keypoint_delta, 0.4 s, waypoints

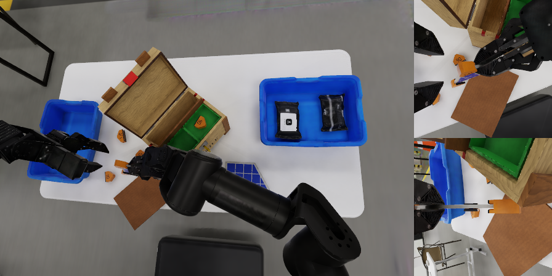R -350 685 92, -78 62 2, -10 -10 -99, 5. L -415 612 111, 13 99 2, -43 7 -90, 38. Camera 855, -17 96 24, 99 17 0

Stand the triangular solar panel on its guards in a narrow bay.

R476507490499495510500500520 L467541488542493484505500503
